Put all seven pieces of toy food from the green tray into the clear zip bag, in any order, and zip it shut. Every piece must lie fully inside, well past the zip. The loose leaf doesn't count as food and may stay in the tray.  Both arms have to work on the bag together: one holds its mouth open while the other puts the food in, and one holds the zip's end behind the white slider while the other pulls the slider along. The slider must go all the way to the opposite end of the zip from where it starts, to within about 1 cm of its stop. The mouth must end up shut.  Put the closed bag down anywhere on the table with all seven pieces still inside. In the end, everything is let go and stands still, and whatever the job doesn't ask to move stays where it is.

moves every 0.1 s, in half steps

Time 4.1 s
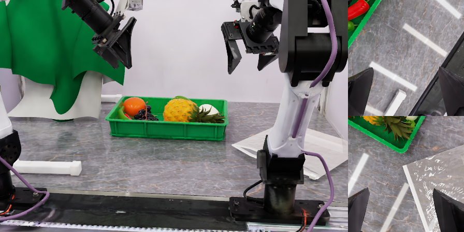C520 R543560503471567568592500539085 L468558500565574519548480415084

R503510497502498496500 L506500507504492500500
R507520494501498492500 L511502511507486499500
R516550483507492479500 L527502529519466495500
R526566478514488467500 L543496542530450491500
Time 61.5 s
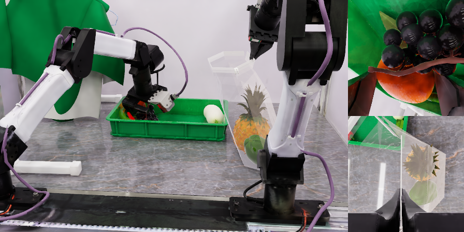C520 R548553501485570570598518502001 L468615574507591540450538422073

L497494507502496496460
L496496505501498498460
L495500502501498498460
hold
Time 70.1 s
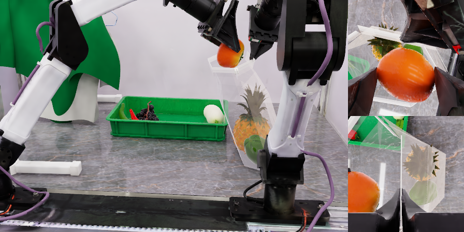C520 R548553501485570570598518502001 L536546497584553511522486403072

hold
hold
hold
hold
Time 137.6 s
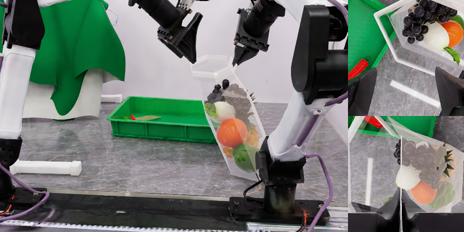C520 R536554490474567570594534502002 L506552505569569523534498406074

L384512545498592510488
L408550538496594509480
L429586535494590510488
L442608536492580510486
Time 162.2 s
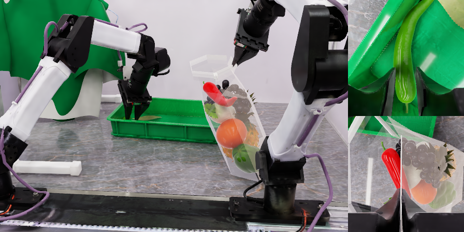C520 R535554490474567570594535502002 L462613546465585541587513548031

L502498484491498501514
L506486492
L508480497
L509476499
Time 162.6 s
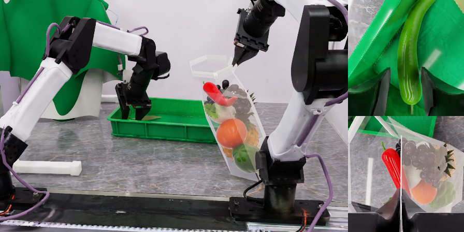C520 R535554490474567570594535502002 L462614545464586537587516547038

L508478501
L504492502506496496500
L501506503508494497500
L497516503508494497500
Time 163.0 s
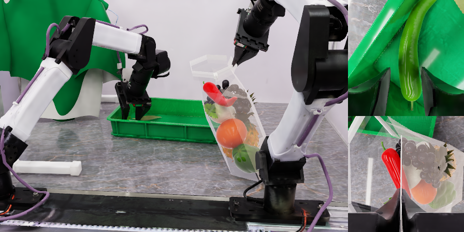C520 R535554490474567570594535502002 L462614544464586537586515549038

L494522504508494497500
L492518510508496497500
L493510512508498497500
L495500511508498497500
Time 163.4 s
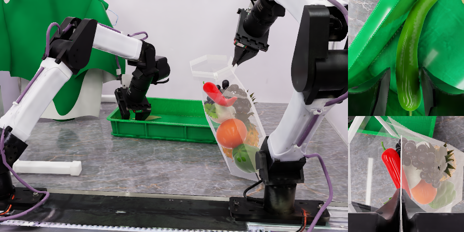C520 R535554490474567570594535502002 L462618544464586537585514550038

L494494508507498499500
L494492508507498499500
L494490508507498499500
L494490508507500499500
L494490508507500499500
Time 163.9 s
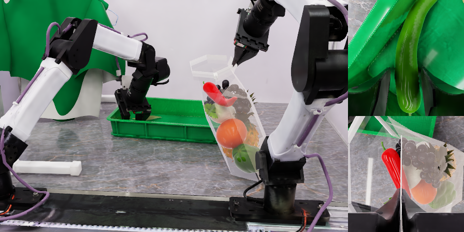C520 R535554490474567570594535502002 L462619544464586537585514551038

L494488508
L494488508
L494488508
L494488508
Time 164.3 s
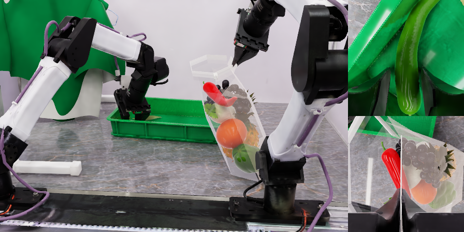C520 R535554490474567570594535502002 L461619545465585538585512551038

L496488505
L499490502
L500492500
L503496499
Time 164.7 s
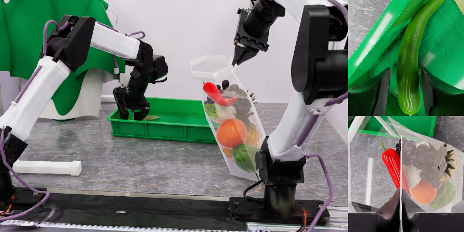C520 R535554490474567570594535502002 L461617546465585540585511552038

hold
L502502496
L502502496
L502502496
L502502496
L502502496
hold
L501504498497500501495
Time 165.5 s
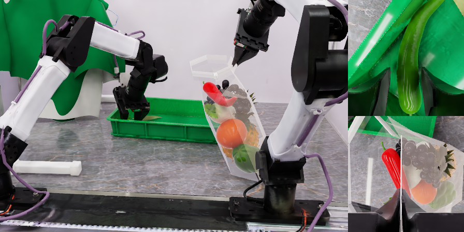C520 R535554490474567570594535502002 L461617546465585540585511551038

L502504501497498501495
L502504501497498501463
L504504502500500500466
L502506501497500501473
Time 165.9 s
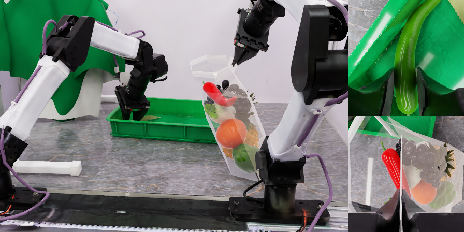C520 R535554490474567570594535502002 L461617546465585540585511551026

L502506501497498501474
L502506501497498501475
L502508501498500499475
L500514500
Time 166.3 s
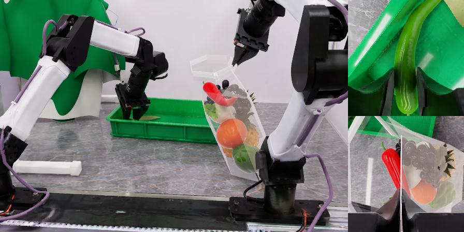C520 R535554490474567570594535502002 L461615546465585540585510552026

L499518497
L500518496
L500516494
L500512496
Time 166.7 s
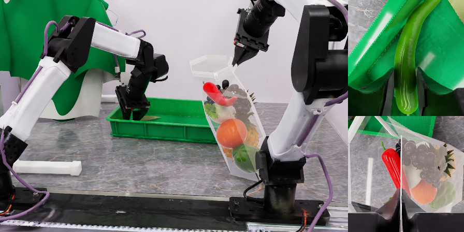C520 R535554490474567570594535502002 L461617546465585539585512551026

L499506497
L499504497
L501504498
L502502496
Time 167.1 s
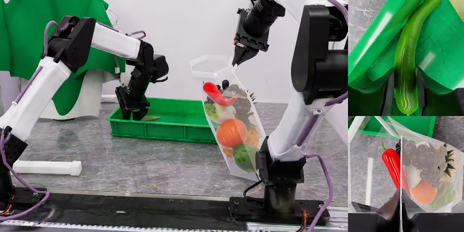C520 R535554490474567570594535502002 L461617546464585539585512551026

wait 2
L503490499
L505478498
L510458498
L515438500
L526414496
L536402487
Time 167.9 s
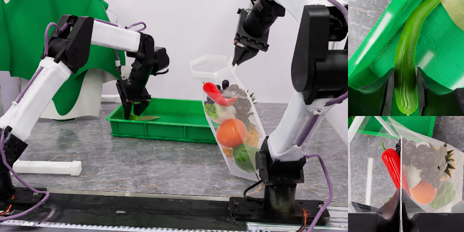C520 R535554490474567570594535502002 L463610547466585540585510551026

L543390470504502495490
L545386454503504493490
L542376440506508485490
L541358439513510475490
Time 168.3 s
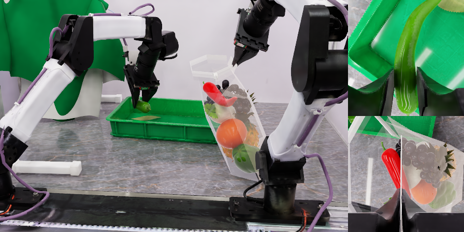C520 R535554490474567570594535502002 L470598542470586541587508548026

L544338436519514465490
L547318433525514456490
L557316431526516452490
L564330429526518452490
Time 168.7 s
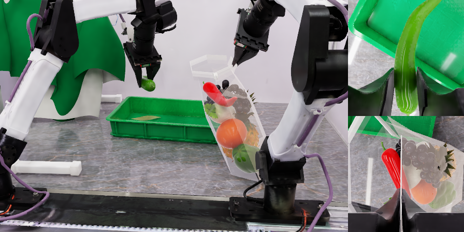C520 R535554490474567570594535502002 L475579533484586548591493542026

L570352425524518452490
L573366422522518453490
L576368417523518451490
L581364415525516450490
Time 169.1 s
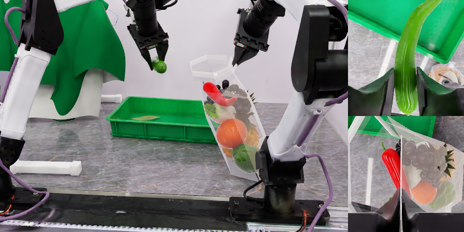C520 R535554490474567570594535502002 L486561519508582557591472529026

L584370407525514450490
L586376403523514451490
L587402400521510455490
L587424400519506460490
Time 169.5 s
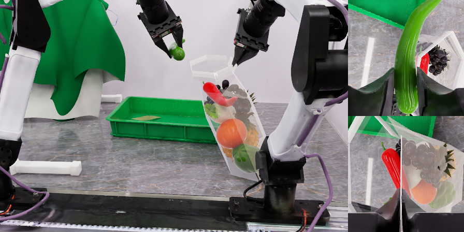C520 R535554490474567570594535502002 L500550502528575560588455516026

L586450428516500468490
L586464460513494473490
L580478496512490477490
L579494518511488483490
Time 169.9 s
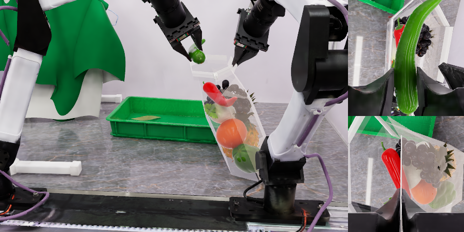C520 R535554490474567570594535502002 L512551492534572561585449512026

L558510517511490485490
L538512512509492484490
L523510503510494482490
L513502499510494480490
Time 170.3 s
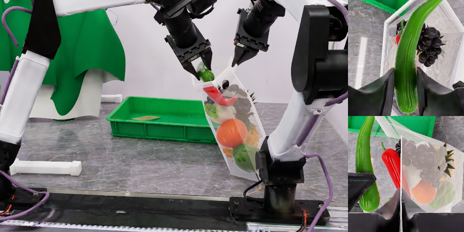C520 R536554490474567570594534502001 L516563494530573562587452515026

L512476492512496477490
L512472481507498477490
L515468485507498479490
L515462491508498482490
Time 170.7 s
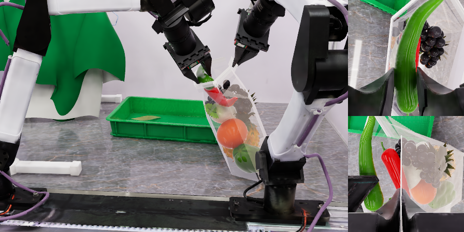C520 R536554490475567570594534501001 L516565493532570564585449515026

L512460492506500485490
L511460494506500485490
L511460494504500484490
L511460494504500484490
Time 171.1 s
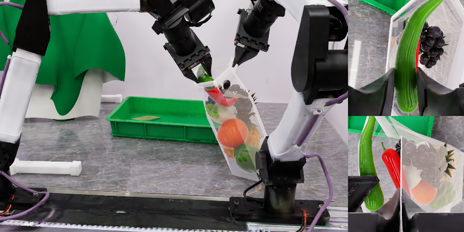C520 R536554490475567570594534501001 L516565492532570564584448514026

L509460493504500486490
L509462495503500488490
L505468498504498491490
L503476503503498493490
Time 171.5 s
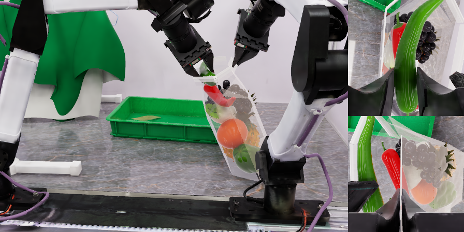C520 R536554490474567570594534502001 L518562491536568564582444513026

L499484508
L498490510
L496492509
L496494509
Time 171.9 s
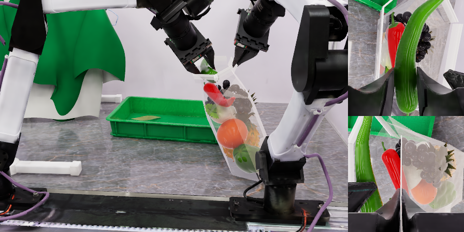C520 R536554490474567570594534502001 L518560491537566565581442513026

L495500507
L497504503
L496506500
L497506501
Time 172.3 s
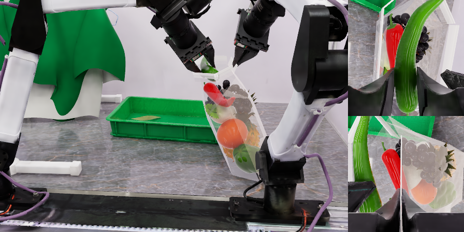C520 R536554490474567570594534502001 L518559491537566565580442513026

L497506501
L497506501
L497506501
L497506501
L497506501
L498506499
L500504500
L504510500
L509514499
L513518499
L518522499
L518522499499500502517
L515522500499500502517
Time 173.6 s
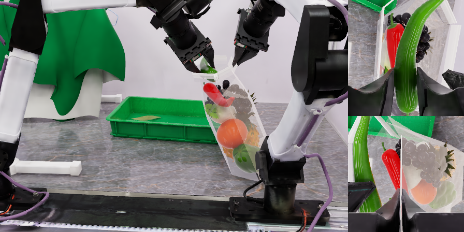C520 R536554490474567570594534502002 L518559491537566565581442513033

L515520500499500502516
L515522500
L516520498
L516522498
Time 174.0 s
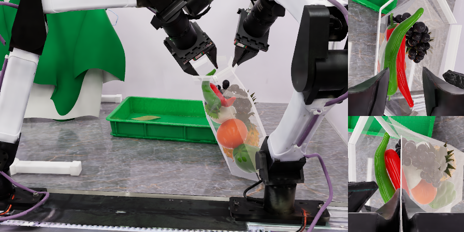C520 R536554490474567570594534502002 L518560491536566565581443513041

L515518500
L510502498
L502482494
L494452484
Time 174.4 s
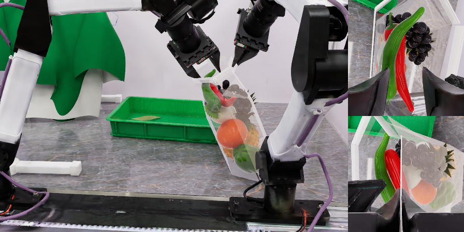C520 R536554490474567570594534502002 L520561492536567565581443514041

L482438475
L468430467
L458434461500502506500
L456458466498502510500
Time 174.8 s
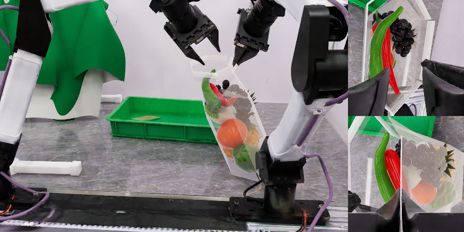C520 R536554490474567570594534502002 L519548488539564566578439513041

L457474473497502512500
L466494482497500512500
L473498487498500510500
L481502488499502508500
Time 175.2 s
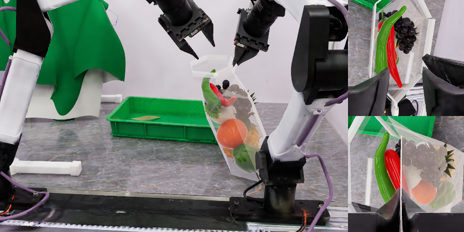C520 R536554490474567570594534502002 L515546487537565566579441514041

L486504488500502506500
L489502489
L489502489
L491502490
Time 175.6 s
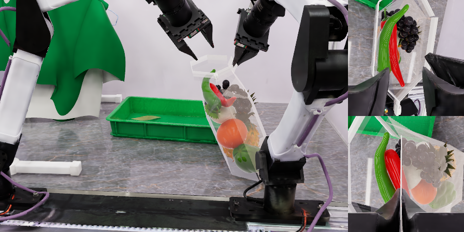C520 R536554490474567570594534502002 L515546486536566566580442514041

L492500494
L493498497
L494498500
L496496500
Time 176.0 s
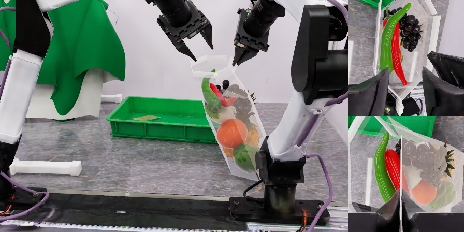C520 R536554490474567570594534502002 L514547486536567565581443513041

L496496500
L496496500
L496496500
L498494499
L500494500
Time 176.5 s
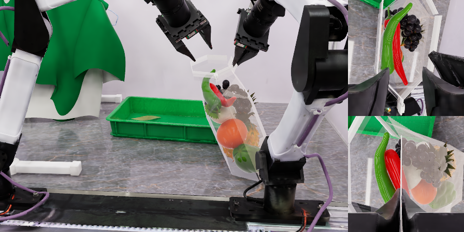C520 R536554490474567570594534502002 L514546486536567565581443513041

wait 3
R513498499 L492502510500500504500
R527496498499500497499 L482504518501502509500
R547494496500498496499 L453512541502504522500
R568490492499498491499 L426518563505508535500
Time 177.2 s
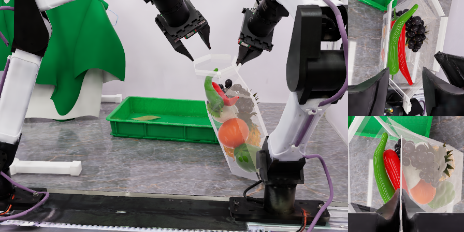C520 R540553491475566571594535500002 L512547488534567566583446513041

R579490487499496487499 L400528590505510550500
R578490485498490484499 L387536600505512561500
R570496482498484484499 L391544602505518571500
R569500481497482486499 L396548600503522575500
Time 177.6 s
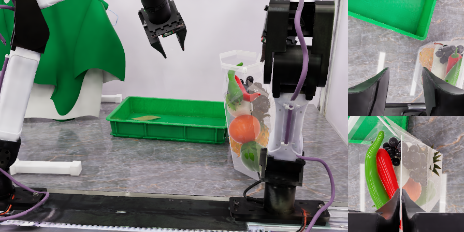C520 R555552490483568572595529495002 L495549504517571569594467511041

R566506482499482487499 L404552605503524581487
R564508481498482488499 L409560614503522586487
R560510481498482488499 L414566624505522591479
R560508481498482490499 L413568626506522596488
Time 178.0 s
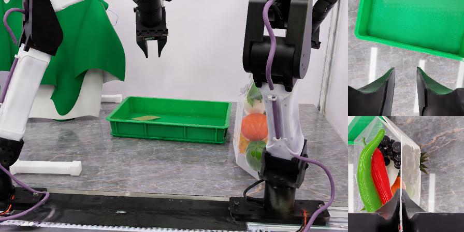C520 R568554489488569572597522495002 L482555520497571570600502503022

R555512482499482493499 L417560632506522596482
R555514482498482495499 L422552636508522596489
R553520483499482497499 L431548645509520597485
R550522484500484500499 L438550650511520600494
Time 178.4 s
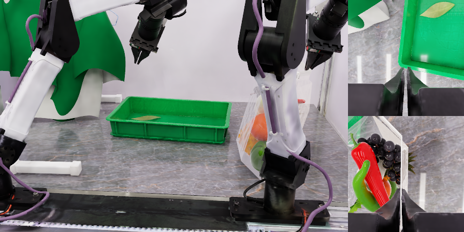C520 R581557488491570571598517496002 L471563539473563573590544495001

R538522486499484502499 L450546650513520599500
R525518487500486504499 L460542648514520597500
R505508489500486506499 L472534629512516585500
R490502492501488507499 L484532612510512576500
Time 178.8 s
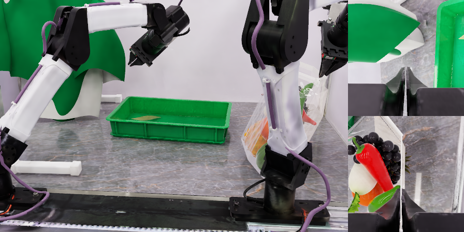C520 R589560488490570571599515499002 L465569557459544580564577491000

R482496492501490509499 L497534601509510567500
R478494491501492509499 L503536592508510564500
R478494491501494509499 L506536578506506554500
R478494491501494509499 L507532568505504545500
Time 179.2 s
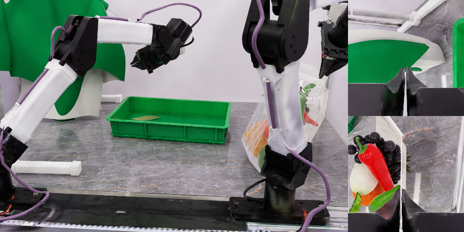C520 R588560487489570571599515501002 L466572568454529584540591491000

R482496492501496509499 L503524549505502530500
R485496494500496506499 L499516534503500519500
R488498497 L493514521502498512500
R494498500 L492518518500498506500
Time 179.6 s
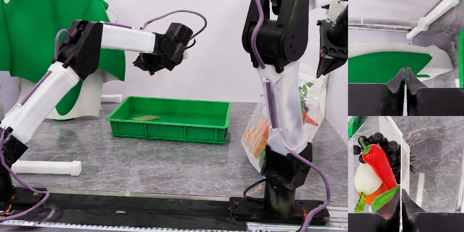C520 R586559486486570570598518502001 L468572572453523585532594493000

L491522516498498506500
L492526514498498506500
L493528512
L496526509
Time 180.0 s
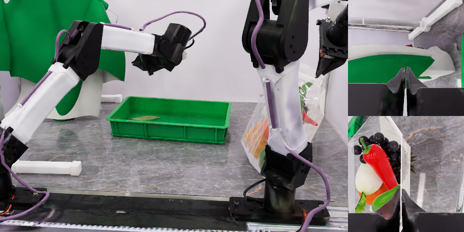C520 R586559486485569570598518503001 L466573573452521585531595494000

L498522504
L503512499
hold
L503496499
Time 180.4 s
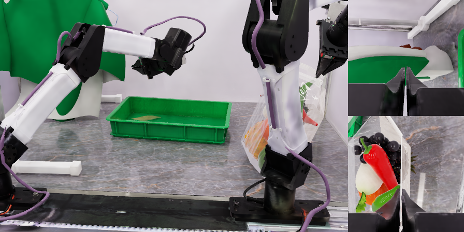C520 R586559486485570570598519503001 L466576574451522584529595492000

L503496499
L503496499
L503496499
L503496499
L503496499
L503496499
L501496498
L500496500
R491494501 L495498511
R480488502 L489498521
R462476502 L485502537
R445466501 L478504552
R435460499 L474510558
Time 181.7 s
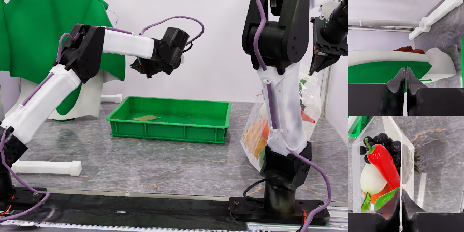C520 R582558488483570570598519504001 L465576576450521584529596493000

R432462498500506500499 L474512556
R432468498500508500499 L483508536
R434474498499508502499 L495502517500506496500
R435478499500510500499 L504498502502506494500
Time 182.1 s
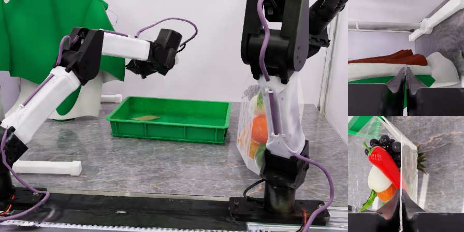C520 R569553488481570569598519507001 L460578582449522583528596493000

R441480501501512498499 L505498493500506496500
R445484503501512498499 L504494486500504496500
R448488504500514500499 L502474486503504493500
R449496507499516502499 L501464483506504492500
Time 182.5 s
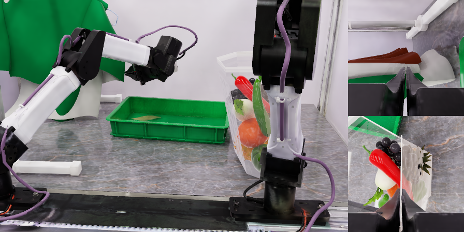C520 R557550488479570569597520509001 L459583580448523582525596488000

R450502510500516504499 L502458479508504490500
R452510512501518507499 L507450479512504488500
R451514514502518510499 L508448480512504488500
R449512518505518513499 L508448480512502488500
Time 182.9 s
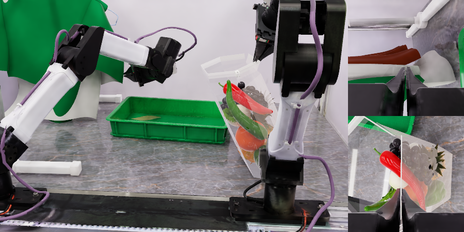C520 R546551487476571566597525508001 L458583578449524583525596488000

R448514520505516513499 L507452477511502489500
R457514521505516513499 L506454476509502489500
R465512522506516511499 L504458476509500489500
R483508521506516507499 L503456482511500489500
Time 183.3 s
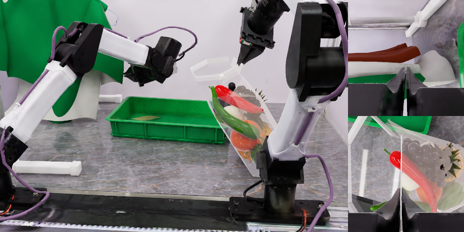C520 R538553487473570566595531507002 L459583576450524583525596488000

R496504520507514503499 L502456486511500489500
R508502518509512499499 L501458487510500491500
R508502516508510497499 L502456490510500491500
R509504515508508497499 L501456492510500491500
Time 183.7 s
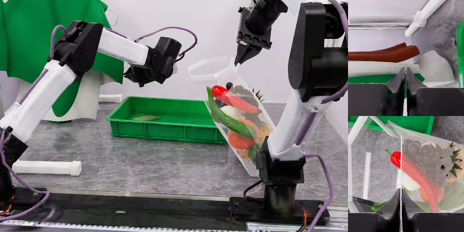C520 R537553488473569567594533504002 L459583575450524583526596488000

R508504512506508496499 L501454492508500490500
R506502511505506498499 L503456493508500490500
R505500509505504498499 L502468494507498494500
R502500505 L502486496
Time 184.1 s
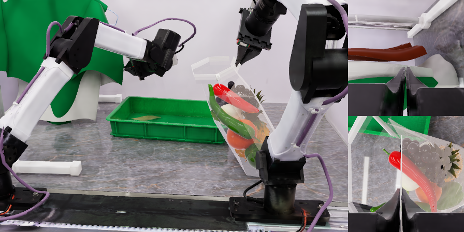C520 R537554490476568570595532502001 L459577574451522585530595492000

hold
L499508502
L499508502
L499508502
